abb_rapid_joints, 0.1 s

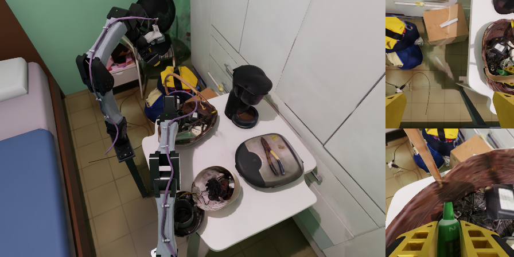R joints 65 146 130 -30 4 -2, 285 278 83, 35 59 -73, 90 -44 7, 19. L joints 41 91 108 -87 18 36, 274 483 299, 46 -1 -89, 2 -100 2, 93. Camera 43 -401 959, 26 53 -81, 90 -44 0
T_ROB_R: MoveAbsJ [64.8,146.0,129.5,-30.5,3.6,-2.1], vmax, fine, tool0;
T_ROB_R: g_MoveTo 18.5;
T_ROB_L: MoveAbsJ [40.7,90.7,108.5,-86.9,17.7,36.0], vmax, fine, tool0;
T_ROB_L: g_MoveTo 93.0;

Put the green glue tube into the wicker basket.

T_ROB_R: MoveAbsJ [64.9,148.8,133.8,-31.7,5.0,-0.7], vmax, fine, tool0;
T_ROB_R: g_MoveTo 13.9;
